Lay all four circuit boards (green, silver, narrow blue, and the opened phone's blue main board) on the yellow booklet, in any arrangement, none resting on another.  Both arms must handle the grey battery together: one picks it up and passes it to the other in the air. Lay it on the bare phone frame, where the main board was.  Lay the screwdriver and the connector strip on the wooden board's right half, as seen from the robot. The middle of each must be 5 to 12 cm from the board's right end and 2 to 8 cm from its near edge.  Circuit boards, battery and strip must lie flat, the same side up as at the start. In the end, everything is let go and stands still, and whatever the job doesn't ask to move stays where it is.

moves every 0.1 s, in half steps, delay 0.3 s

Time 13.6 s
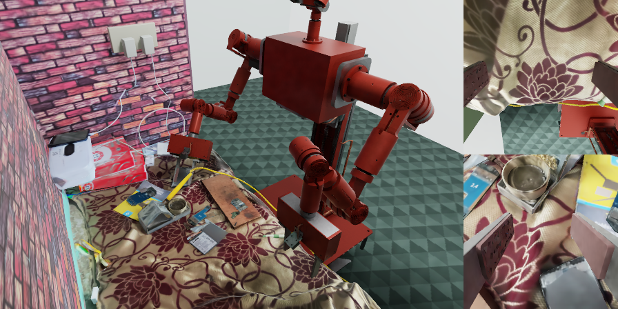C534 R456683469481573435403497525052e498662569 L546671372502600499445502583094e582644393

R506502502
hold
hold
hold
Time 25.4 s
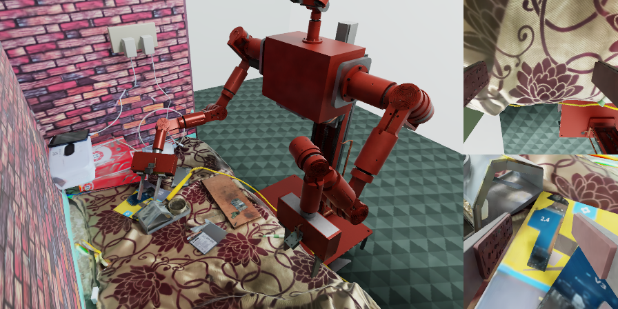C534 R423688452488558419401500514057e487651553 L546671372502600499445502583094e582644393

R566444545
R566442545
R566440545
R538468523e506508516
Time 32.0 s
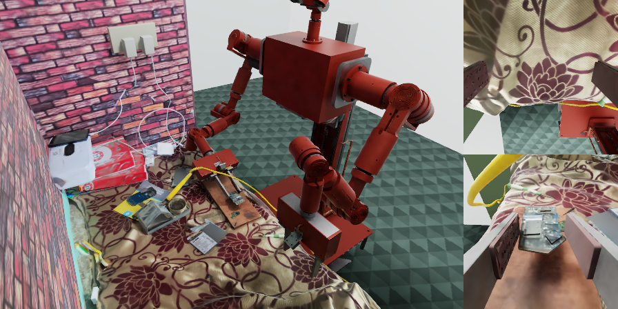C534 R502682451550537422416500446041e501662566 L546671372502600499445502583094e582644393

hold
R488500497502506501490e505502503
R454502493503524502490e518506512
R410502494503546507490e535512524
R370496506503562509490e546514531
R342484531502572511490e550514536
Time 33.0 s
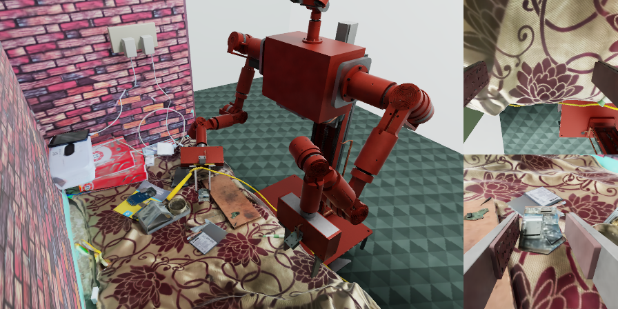C534 R469678454501540408400493496041e511665574 L546671372502600499445502583094e582644393

R474490521499512502490e510500507
R497498505
hold
hold
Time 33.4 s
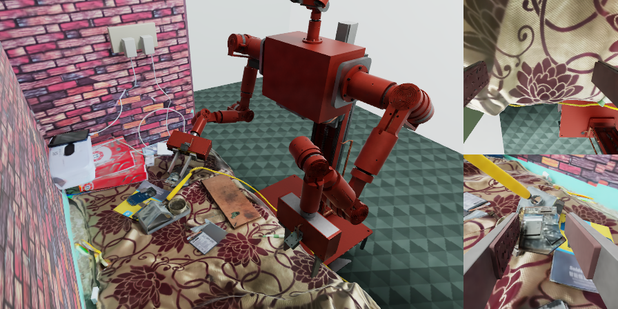C534 R446672467467535412405487530040e518666579 L546671372502600499445502583094e582644393

hold
R489512498499506497490e501500498
R466540494497520491490e504498493
R445568492496532485490e506498487
R443578495496536485490e504498483
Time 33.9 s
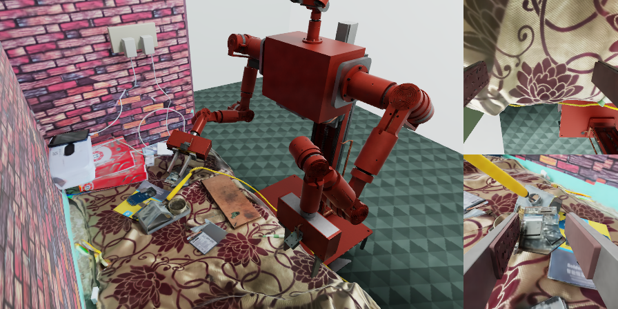C534 R445672468466536413406487531040e519666578 L546671372502600499445502583094e582644393

R456568497495530489490e505498486
R478544497497518493490e504498491
R493516500499508497490e502500497
hold
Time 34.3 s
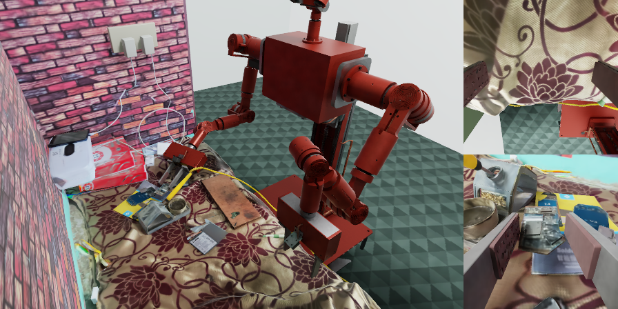C534 R435687467451538422415498552040e519666576 L546671372502600499445502583094e582644393

hold
hold
hold
R497510505499496502490
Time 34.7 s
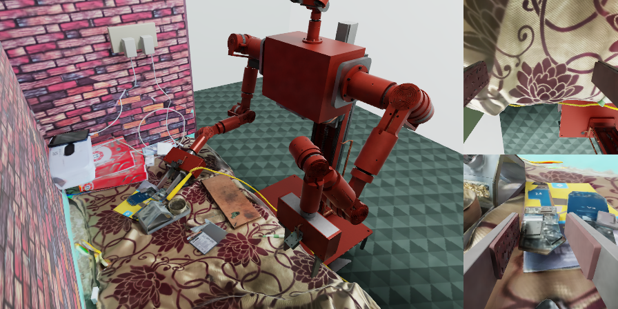C534 R433691467447538424418500557041e519665576 L546671372502600499445502583094e582644393

R494520508499492502490
R494518508500494500490
R497512505
R499512502
R499508502500500500514
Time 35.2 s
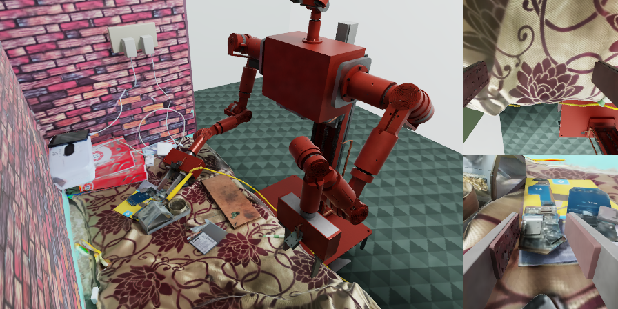C534 R432693468449538422416501555041e516666579 L546671372502600499445502583094e582644393

R500502500500500500507
hold
hold
hold
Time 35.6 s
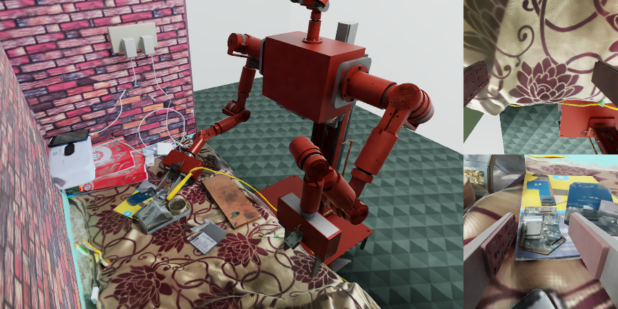C534 R432695468450537422416501554049e514667581 L546671372502600499445502583094e582644393

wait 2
R500488500
R500476500
R500456500500500500540
R500436500500500500540
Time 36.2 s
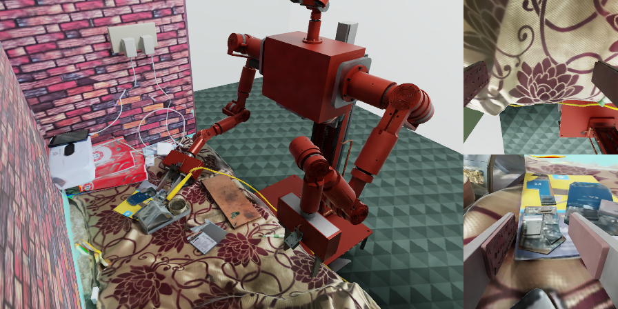C534 R432694468450538422416501554047e514666581 L546671372502600499445502583094e582644393

R502418501500500500526
R502406501500500500506
R500400500
R500400500e477492470
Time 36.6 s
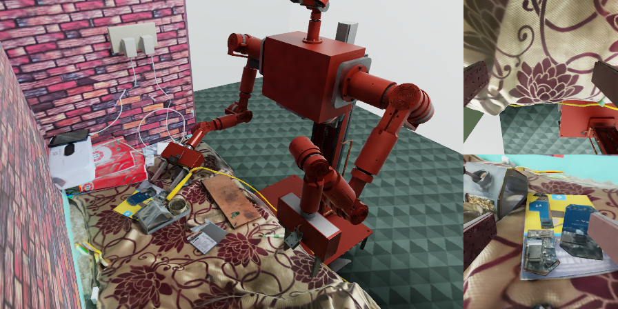C534 R432683468450537422416500554086e516666577 L546671372502600499445502583094e582644393

R500444500e478498490
R497484501
hold
hold
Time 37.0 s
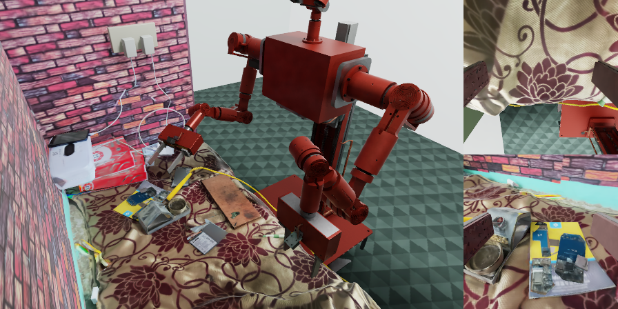C534 R432663468450537422416501554089e516664570 L546671372502600499445502583094e582644393

hold
L494502501500504500500e500500500
L476506503502514504500e498498499
L454512507502526508500e497498498
L432520515502538511500e497496498
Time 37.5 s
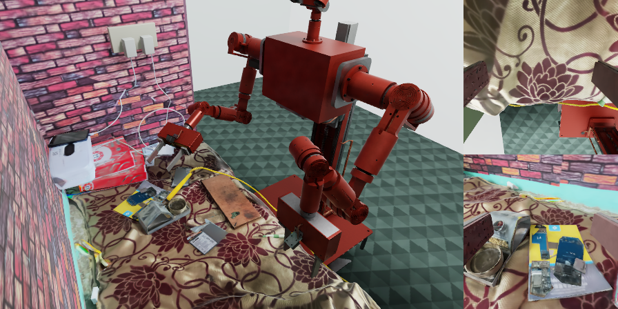C534 R432662468450537422416501554089e515664570 L545671372502600499445502583094e582644393

L417526523505548513500e496494495
L405528533508554517500e494492494
L398532544507556522500e493492496
L396534553506558523500e493492496
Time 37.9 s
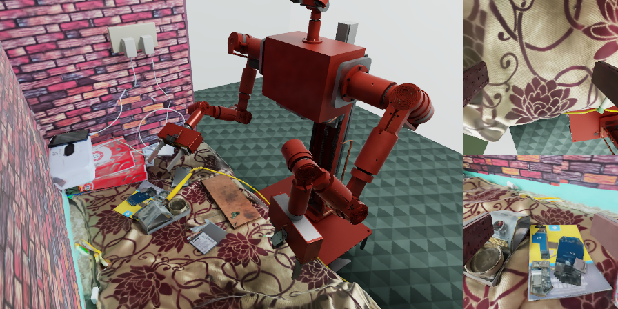C534 R432662468450537422416501554089e515664570 L534675375495600502466497594094e582644393

L399536560508558524500e492490494
L401534564508554524500e490490493
L410534565506550526500e490488493
L419532563506546526500e493492496
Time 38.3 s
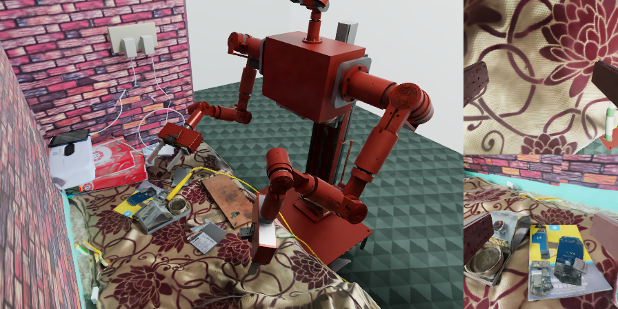C534 R432662468450537422416501554089e515664570 L511682385481597512511490599094e580642392

L428528557505540525500e491490496
L439524548503532524500e493492496
L450522539503524521500e495494497
L460516526503518517500e495494497
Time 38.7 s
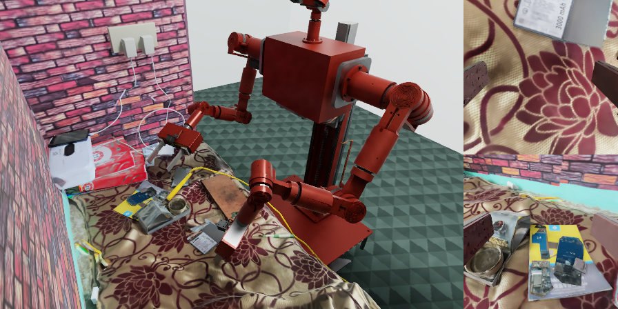C534 R432662468450537422416501554089e515664570 L492689399470592526549491587094e578640391

L472512517502514511500e494494498
L483506510500508507500e498498499
L495502504e501500498
hold
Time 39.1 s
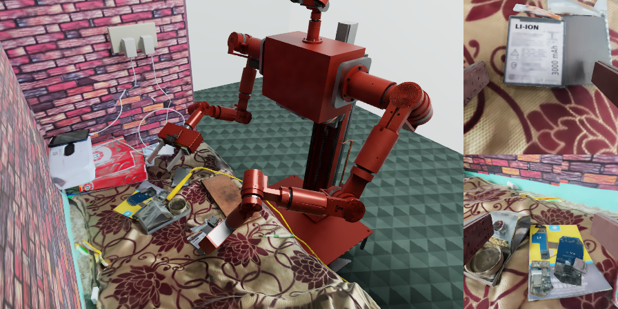C534 R432662468450537422416501554089e515664570 L482693406462586534564498576094e577639390

hold
hold
hold
L499502502500500500490
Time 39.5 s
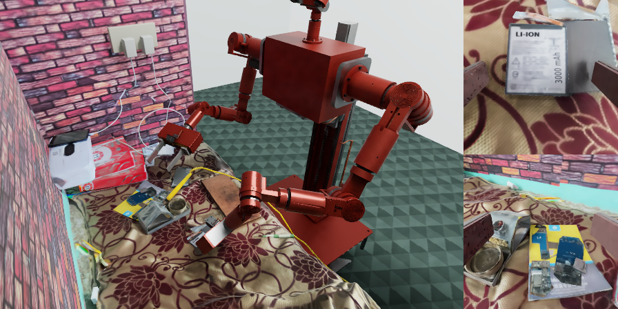C534 R432662468450537422416501554089e515664570 L481694407461585535566499575094e577638390

L497502501500502500490
L497504501
L497504501
L497504501502502501500
L497504501
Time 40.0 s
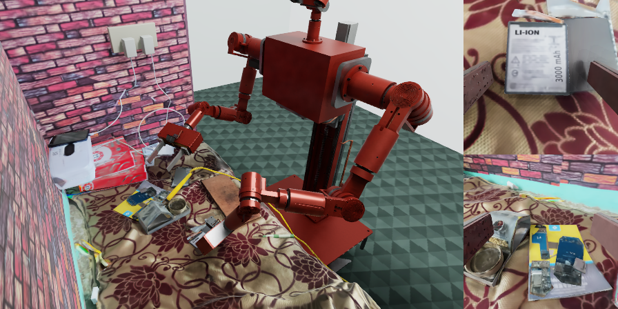C534 R432662468450537422416501554089e515664570 L481694407461585535567499575086e577638390

hold
L500502500
L500504500
L500506500
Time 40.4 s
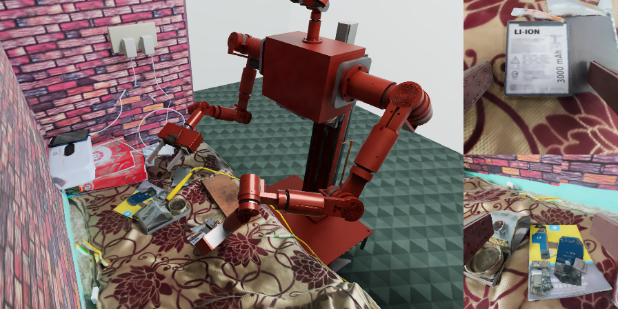C534 R432662468450537422416501554089e515664570 L481695407461585536568499574086e576638390

L499506502
L499506502
L500504500
L500504500
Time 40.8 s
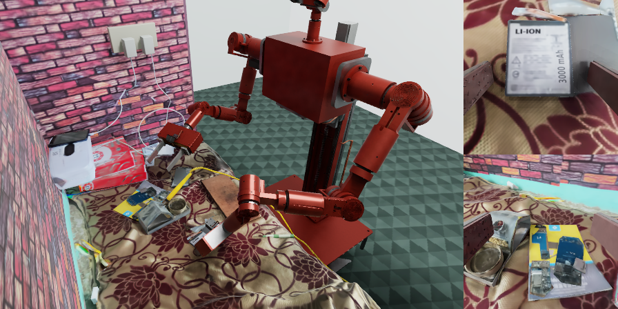C534 R432662468450537422416501554089e515664570 L480696407461585536568500574086e576638390

L500506500
L500506500
L500504500
L500504500
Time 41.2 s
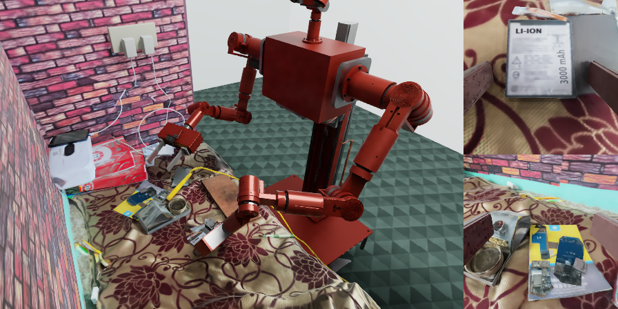C534 R432662468450537422416501554089e515664570 L480696407461585536568500574086e576638390

L500506500
L500500500
L500500500
hold
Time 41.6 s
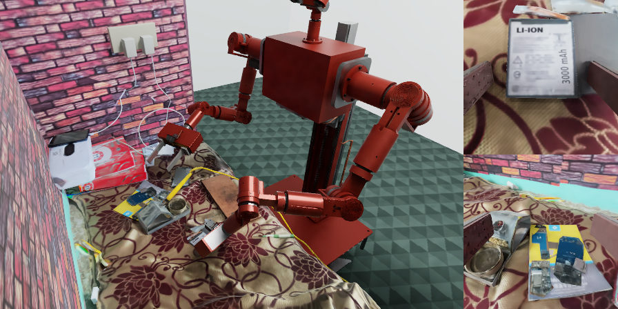C534 R432662468450537422416501554089e515664570 L480697407461584536568500574086e576638390

hold
L500498500
L500496500
L500498500500500500467
L500500500500500500467
L500500500500500500483
L500500500500500500490
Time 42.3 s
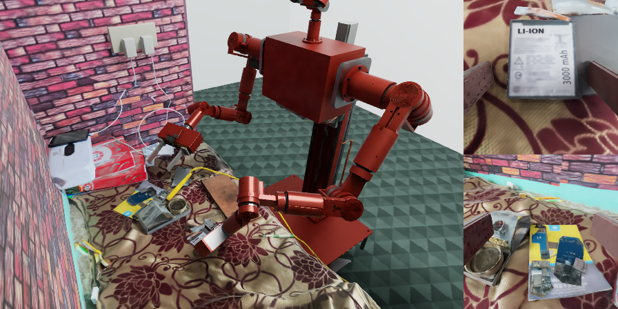C534 R432662468450537422416501554089e515664570 L479697407460584536568500574077e576638390

L500500500500500500490
L500500500500500500490
L500488500
L500476500
L499456512
L499442523
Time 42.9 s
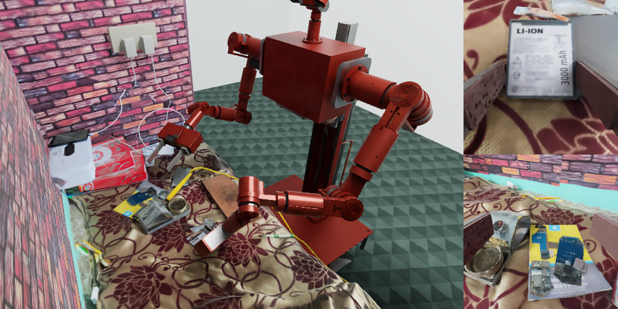C534 R432662468450537422416501554089e515664570 L480696407460584536568500574063e576638390

L497428537
L496416545
L496412548
L495412550
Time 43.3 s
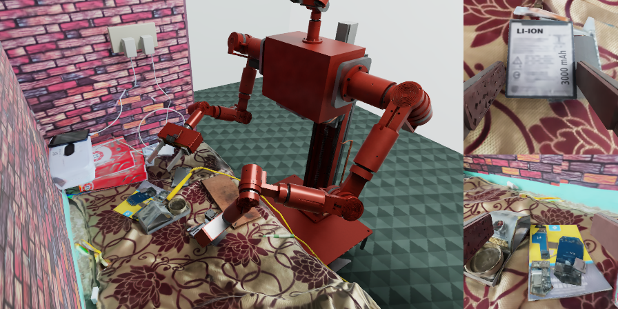C534 R432662468450537422416501554089e515664570 L480687411461585536567499574063e575636389

L495412550
L495412550
L495412550
L495414550
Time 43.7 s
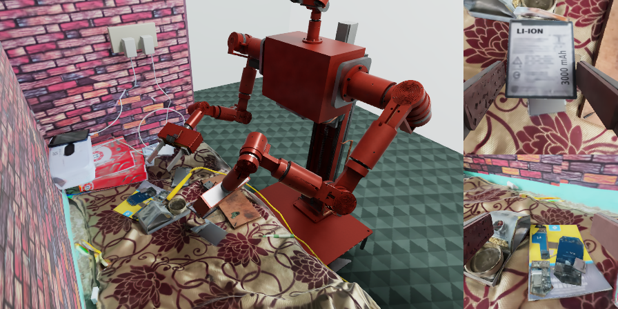C534 R432662468450537422416501554089e515664570 L479668421461585537568499574063e570632391

L498452528
L500488507
hold
hold
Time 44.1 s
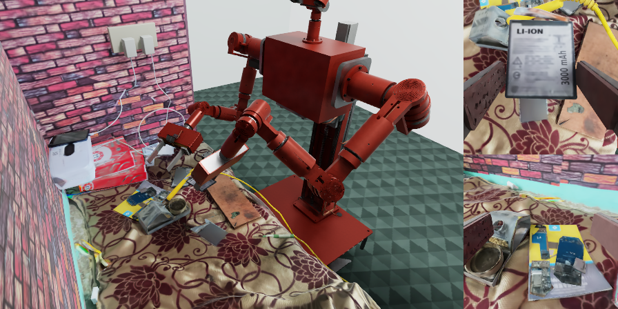C534 R432662468450537422416501554089e515664570 L478650431460584536568500573063e562625393

hold
L494492513495506504490e491494506
L482476551480522515490e475482522
L474456591465538527490e459470540
L474440610459544532490e451460551
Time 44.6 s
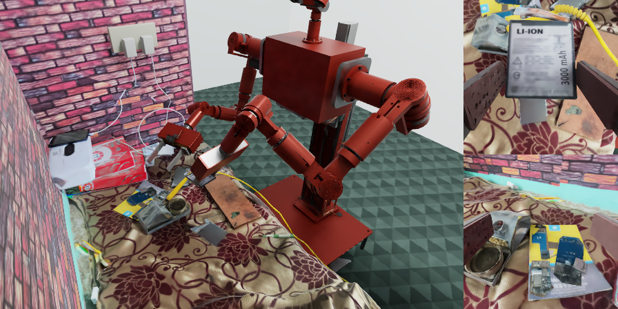C534 R432662468450537422416501554089e515664570 L478648432460585536568501573063e560623394

L478440604463540530490e456462550
L489460570475526522490e472474534
L497484529490510508490e489490512
L499498504
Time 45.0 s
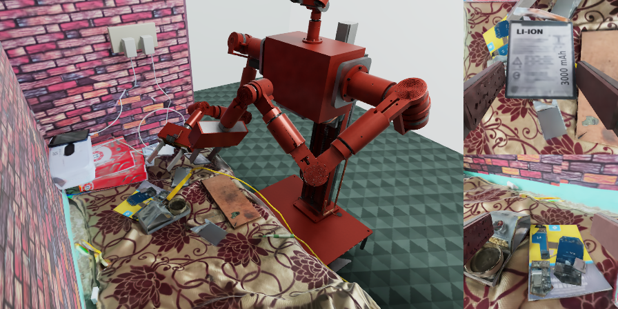C534 R432662468450537422416501554089e515664570 L474640451453584526582531548063e554618401

hold
hold
hold
R500498500e497500501
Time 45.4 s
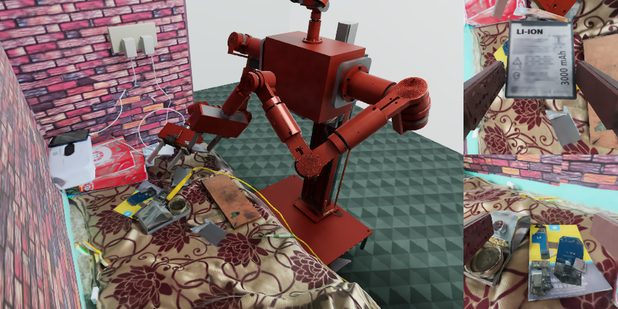C534 R432662468450537422416501554089e515664569 L473636458450583524583539539063e551615405

R500490500503496502500e491498496
R501482503508490506500e481496492
R502472504510486509500e472496488
R504464505514482512500e464494485
R506458509516478516500e457490481
R511452512518476517500e455488481
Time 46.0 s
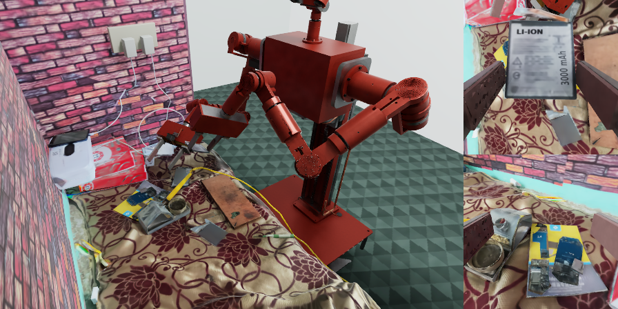C534 R433660468453539421413496549089e512663568 L473636458450583524583539539063e551615405

R517452518519474518500e450486481
R520450523519472522500e450482481
R524452528519470522500e450480481
R528456531520470523500e450478478
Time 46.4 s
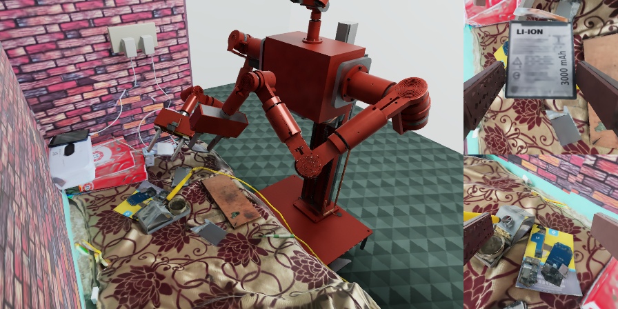C534 R435651471462545419407480532089e503661565 L473636458450583524583539539063e550615405

R530462535520472523500e453476480
R529464536519474522500e456476483
R526472537518476520500e460476485
R523476535515478517500e466478486
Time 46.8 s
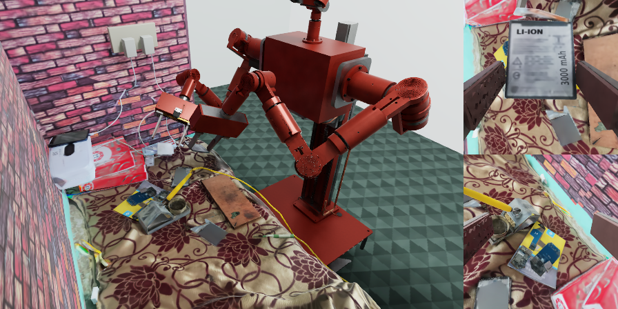C534 R441641477472552419408460506089e493657560 L473636458450583524583539539063e550615405

R519482530512482515500e472482491
R514488522508488510500e480488494
R508492513504494505500e489492495
R502496504e496496499
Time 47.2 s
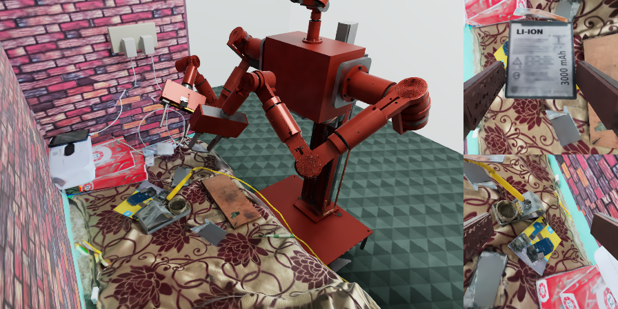C534 R447635485479558421416448484089e485652557 L473636458450583524583539539063e550615405

hold
hold
hold
hold
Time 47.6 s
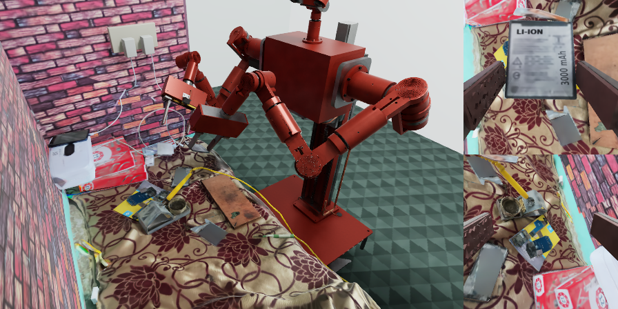C534 R448634487480560422419446479089e483650555 L473636458450583524583539539063e550615405

R523502470507496493500e499484470
R580502407524488482500e502442407
R624496381540486484500e514410372
R602490417537490496500e517420400
R543490469516496501500e509464458
R508496496
hold
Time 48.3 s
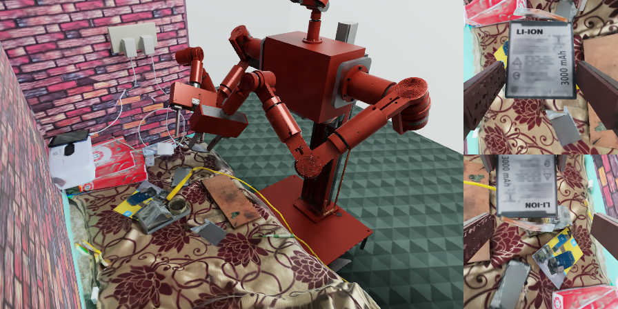C534 R465634470492576435416459463089e484640540 L473636458450583524583539539063e550615405

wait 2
R498512496e507510504
R494534491498504499500e523526513
R493538493e524530514
R497520498e512514508
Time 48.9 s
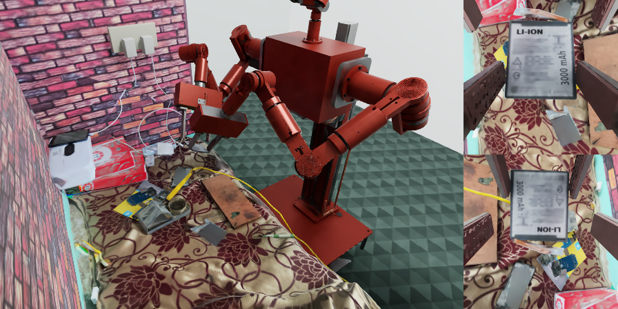C534 R469634467492578438417461461089e485636535 L473636458450583524583539539063e550615405

R500504500
hold
hold
hold
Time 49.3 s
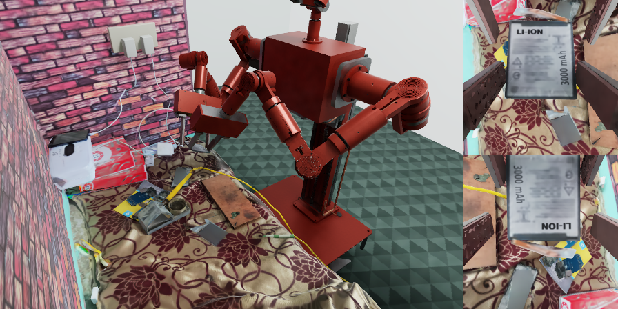C534 R468639466492578438415462463089e488640537 L473636458450583524583539539063e550615405

R498500499500500500462
R500500500500500500462
R500500500500500500478
R500500500500500500489
R500500500500500500490
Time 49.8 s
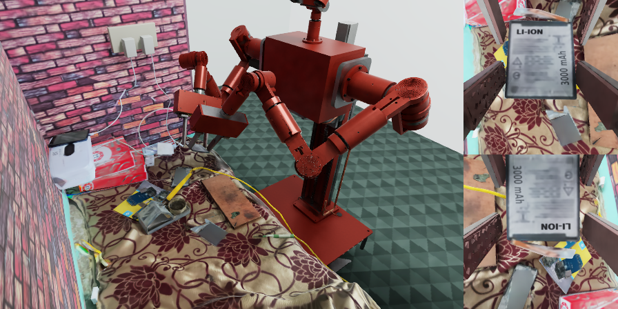C534 R467639466492578438416462463068e488640537 L473636458450583524583539539063e550615405

R500500500500500500490
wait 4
L500498500500500500514
L500500500500500500509
hold
hold
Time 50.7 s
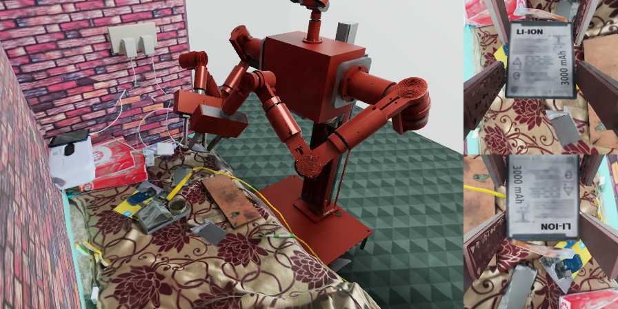C534 R467639466492578438416462463063e488640537 L473636458450583524583540539067e550615405

hold
hold
hold
L506486499
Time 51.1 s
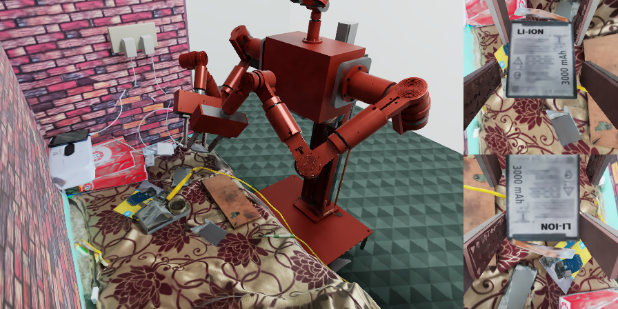C534 R467639466492578438416462463063e488640537 L473636458450583524583540539073e550615405

L513472499
L524454497501500503485
L529444496500500500485
L519458496500500500479
L512474496499500502483e498478484
L507488500500500500494e501484488
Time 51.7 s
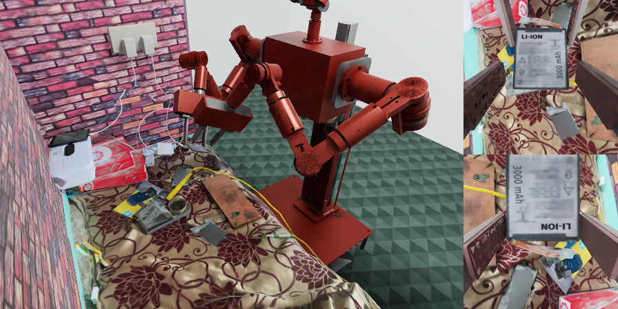C534 R467639466492578438416462463063e488640537 L476629457449583524583540538061e550612405

hold
hold
hold
R481528514503506492490e504514512
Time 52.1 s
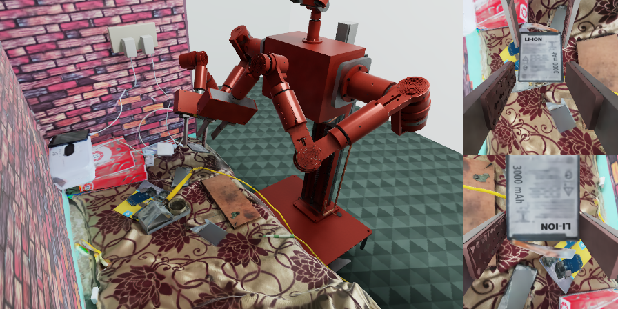C534 R467639466492578438416462463063e488640538 L479624457449583524583540538045e549608403

R439598558510524475490e514544543
R407680620520542460490e526574580
R411726674529550454490e537582602
R441714687528546459490e539568599
R475642637520530475490e531542569
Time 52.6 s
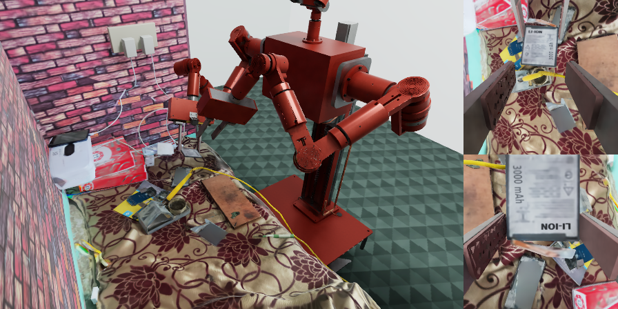C534 R459654475494582443407474472063e490646543 L479624457449583524583540538044e549608403

R494556559509512490490e513516528
R499510509
hold
hold
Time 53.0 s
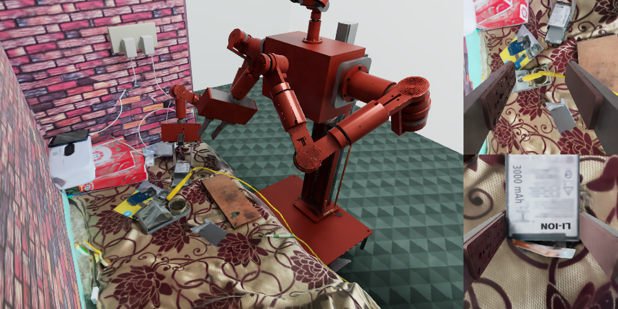C534 R448690507502591458400501497063e497658560 L479624457449583524583540538044e549608403

hold
R504510498499502502490
R506520494497504501490
R507514497
R501508498
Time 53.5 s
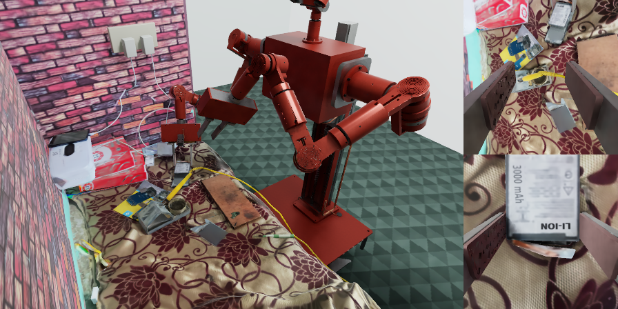C534 R448691507501591458400500498063e497658561 L479624457449583524583540538044e549608403

R501512498
R500508500500500500514e496506517
R500502500500500500507e493504514
hold
